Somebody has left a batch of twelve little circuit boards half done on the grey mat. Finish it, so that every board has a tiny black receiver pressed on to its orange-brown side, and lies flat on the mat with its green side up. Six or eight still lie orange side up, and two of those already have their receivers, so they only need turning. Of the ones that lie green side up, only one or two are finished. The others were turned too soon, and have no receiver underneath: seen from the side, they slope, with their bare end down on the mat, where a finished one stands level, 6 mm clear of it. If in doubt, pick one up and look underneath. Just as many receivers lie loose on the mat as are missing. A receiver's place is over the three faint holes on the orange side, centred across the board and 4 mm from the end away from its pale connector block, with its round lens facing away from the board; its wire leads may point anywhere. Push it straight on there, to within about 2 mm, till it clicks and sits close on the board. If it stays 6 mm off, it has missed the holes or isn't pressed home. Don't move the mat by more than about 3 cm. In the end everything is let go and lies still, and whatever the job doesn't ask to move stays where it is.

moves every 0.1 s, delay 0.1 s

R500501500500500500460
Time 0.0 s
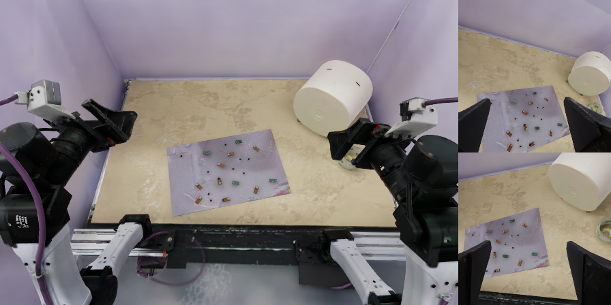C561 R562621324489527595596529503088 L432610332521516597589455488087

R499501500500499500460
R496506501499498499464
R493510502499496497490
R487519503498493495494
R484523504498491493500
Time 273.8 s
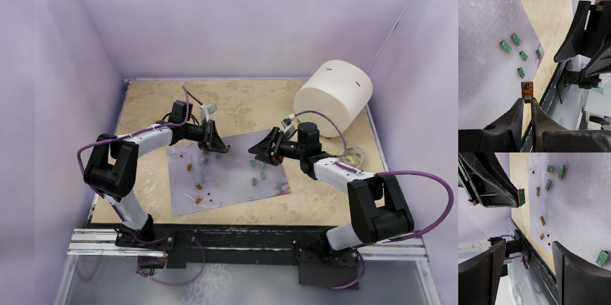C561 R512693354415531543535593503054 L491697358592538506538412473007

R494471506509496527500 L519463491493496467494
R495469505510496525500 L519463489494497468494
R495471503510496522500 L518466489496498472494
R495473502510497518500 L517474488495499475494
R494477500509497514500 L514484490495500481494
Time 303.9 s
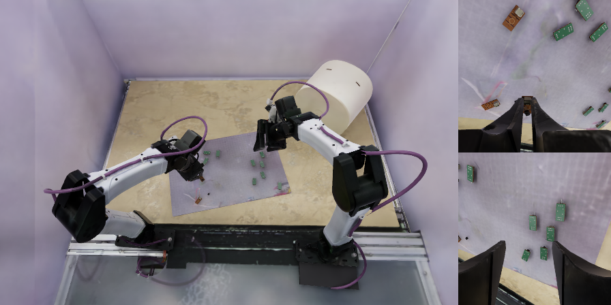C561 R521705364450580531586547518054 L464710341509593536576470558007

R486470494503501529500 L533477514514517471493
R486469495503501529500 L534474515515518470493
R487468495503501529500 L535473516516518470493
R487467495504500528500 L535471515517518470493
R487466495504500529500 L536469515518518469493
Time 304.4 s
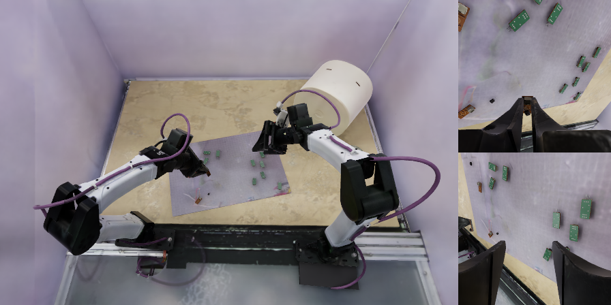C561 R518702361431565533571569513054 L471707345539582541571445544007

R487466495505500529500 L536466515519519468493
R488466495505500529500 L536463515519519468493
R488465495505500528500 L535462514520519468493
R489463495506499528500 L535463513520520469493
R490462495506499528500 L534465511519520469493
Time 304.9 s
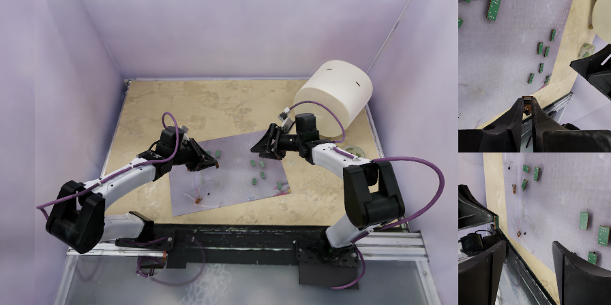C561 R515699358418544537550586509054 L480701350567560543555421526007

R491462494506499528500 L532463511520520469493
R492461494507500528500 L531460509521519468493
R492462494507500527500 L530457508521519467493
R493465494507500526500 L528455506521518468493
R493470494506499524500 L527454504521518468493
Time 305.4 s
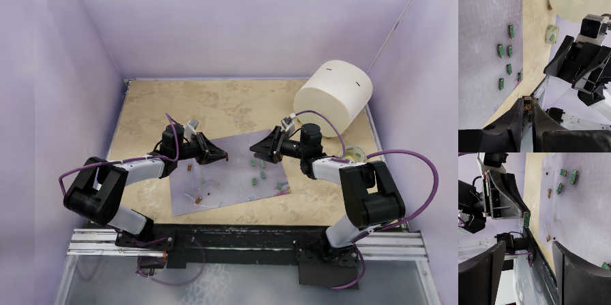C561 R512691355411518541524597510054 L491697356587533537532406509007

R492475493505499521500 L523454502520516471493
R492476493505498518500 L521452500520515473493
R491477494506498514500 L518452498519513477493
R490480495505499511500 L516453496519512481493
R490485497504499508500 L512461493516510485493
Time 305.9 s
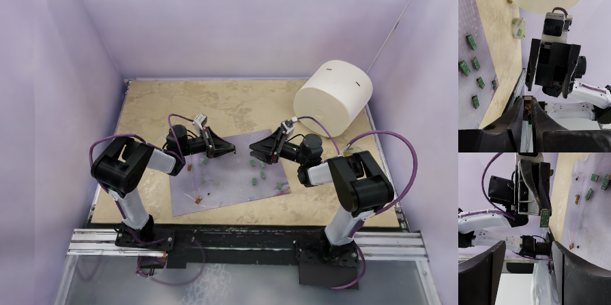C561 R510687354409500542505599511054 L497692361595508530509400497007

R490491498503500505500 L510469490513509489493
R490495501502501503500 L507476488510507492493
R490496502502501502500 L505480489508506494493
R490497503 L504481489508506495493
R490497504 L503483490507505495493
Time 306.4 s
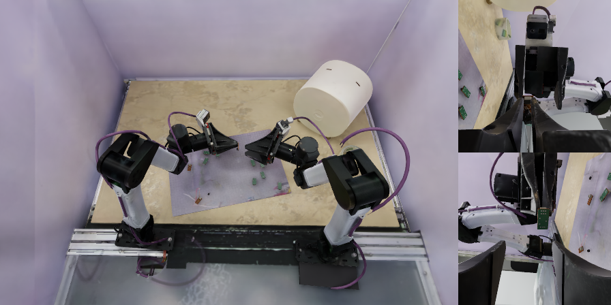C561 R506685353409497541502599512054 L499688361596501528503400493007

R493496505503501501500 L503483490507505496493
R493494506503501501500 L503484491507505496493
R492494507504501501500 L501487494506504497493
R491494507504501501500 L500489497505502497493
R491494507503501501500 L500493499503500498493
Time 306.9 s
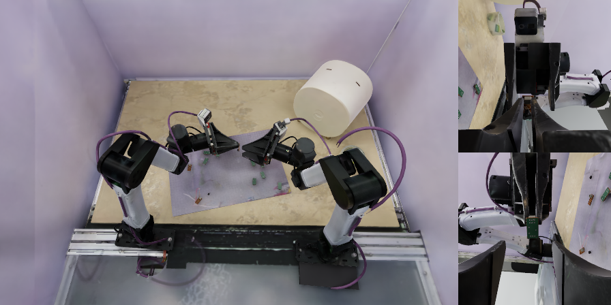C561 R503686353409497541502599511054 L500685358597496523499401488007

R494494507503501501500 L499497500
R496494507503501501500
R497495507503501501500
R497495506503501501500
R497495506503501501500
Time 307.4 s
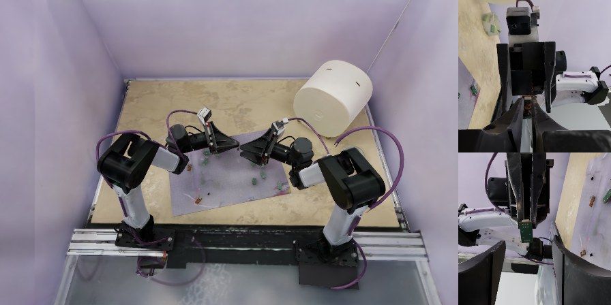C561 R502686353409497541502599511054 L500684358597495523498401486007

R497495505503500501500
R498495505503500501500
R499496503
R500497501
R500498500
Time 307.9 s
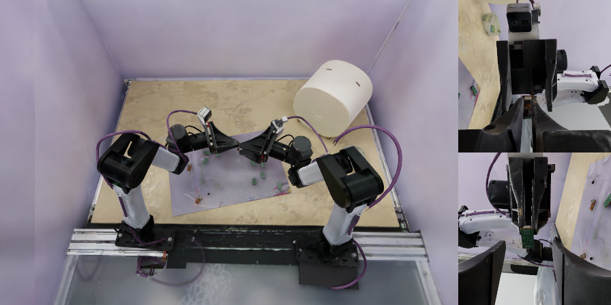C561 R502685354409496541501599513054 L500684358597495523498401486007

hold
hold
hold
hold
hold
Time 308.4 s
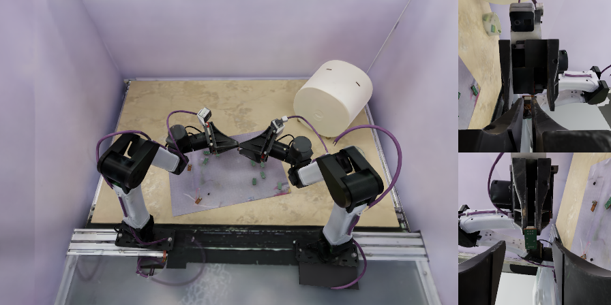C561 R502685354409495541501599514054 L500684358597495523498401486007

hold
R500500500500500500460
R500500500500500500460
R500500500500500500460
R500500500500500500484
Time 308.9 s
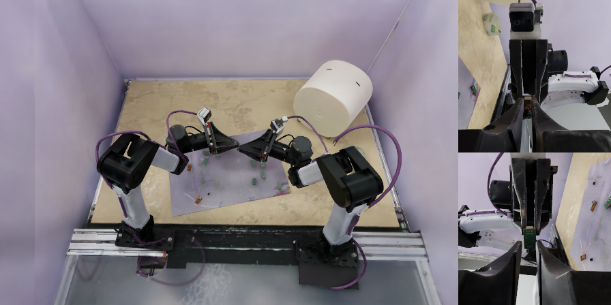C561 R501685354409495541501599514013 L500684358597495523498401486007

R500499500500500500488
R500499500500500500488
R500499500500500500488
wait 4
L501501500500501501521
L501501500500501501521
L500500500500500500519
hold
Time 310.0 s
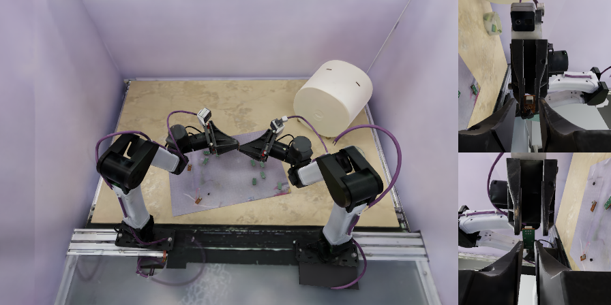C561 R501685355409495541501599514013 L500684358597496523499401488027

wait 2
L500498500
hold
R501500499
R504500499 L496499500502500500509
R507501499500500499490 L494499500502501501509
R512503498500500496490 L489502498502501503506
R515505497500499494490 L485504496502502506500
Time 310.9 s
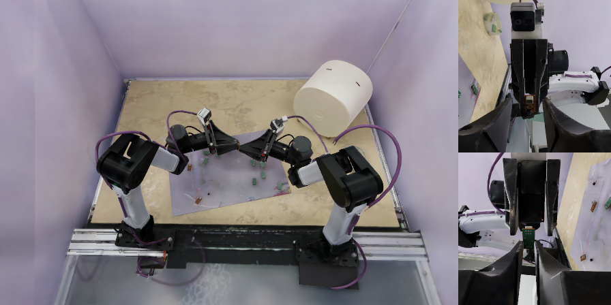C561 R502685355409495541501599514013 L499684358597496523499401486035

R521508496501499489490 L481508493502503510500
R523514495501498485490 L479512490502504514500
R523521492500497479490 L480519485502505520500
R523528491499496475490 L481526480501506524500
R521532492498496472490 L482533477500507528500
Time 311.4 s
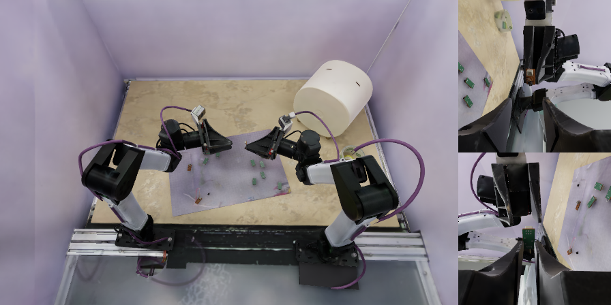C561 R509685355410508543517597518013 L493684356597507521512404477035

R521533493498496470490 L483537475499508530500
R521537492497496469490 L482538476499508531500
R522539490496496468490 L482537476500508532500
R524540490496497467490 L482536474501507532500
R525539490497498467490 L481535473501507532500
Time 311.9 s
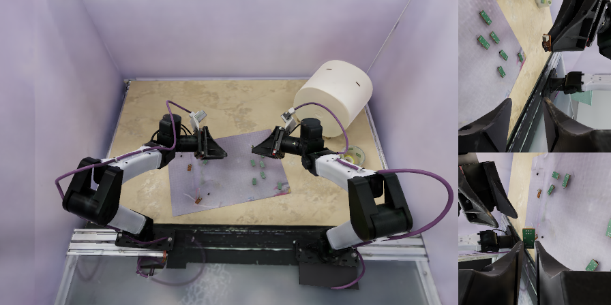C561 R515693355416537540548585520013 L487693349591538516541414469035

R526537490498498467490 L481533471501508532500
R525534489498497467490 L480531473502507532500
R525532490499497467490 L480529474503507532500
R523530490499497467490 L479528475504507532500
R524531490499497467490 L479526476504506532500
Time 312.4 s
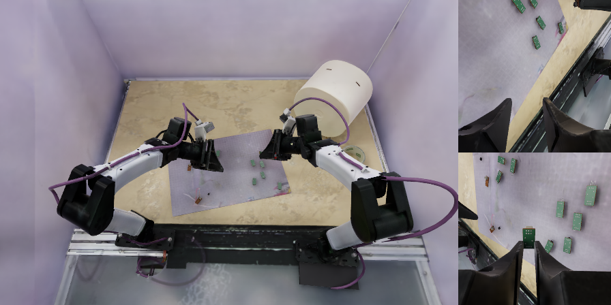C561 R522702354435565540576562521013 L483703340574566511564435459035

R525532491499498468490 L478525478504506532500
R524532493498498468490 L479524479504505531500
R523534494498499469490 L478523481505504531500
R520535495497499470490 L480523484505504530500
R518535494497499471490 L481523487505503529500
